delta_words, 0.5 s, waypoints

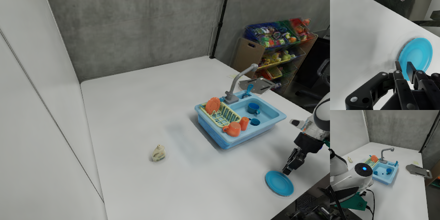R 503 606 330, -30 90 -33, -61 -44 -66, 18. Camera 640, 1 66 75, 100 -2 0

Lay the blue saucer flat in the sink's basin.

R down 21 tipaway 0 close 1
